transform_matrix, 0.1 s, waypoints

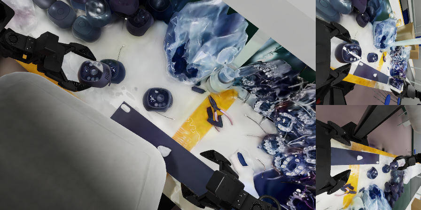R 212 -141 114, -13 63 -77, 98 21 0, 92. L 199 270 92, 44 -57 -70, -78 -62 1, 83. Camera 175 -47 885, 12 13 -98, 72 -69 0
right matrix: -0.155 0.979 -0.134 0.212 0.750 0.205 0.628 -0.141 0.642 -0.003 -0.766 0.114; gripper: 0.092
left matrix: 0.441 -0.781 0.442 0.199 -0.538 -0.624 -0.567 0.270 0.718 0.013 -0.696 0.092; gripper: 0.083

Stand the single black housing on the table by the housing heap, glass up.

right matrix: -0.152 0.979 -0.136 0.212 0.750 0.203 0.629 -0.141 0.644 -0.006 -0.765 0.114
left matrix: 0.457 -0.766 0.453 0.206 -0.543 -0.643 -0.540 0.365 0.705 0.001 -0.709 0.082; gripper: 0.060
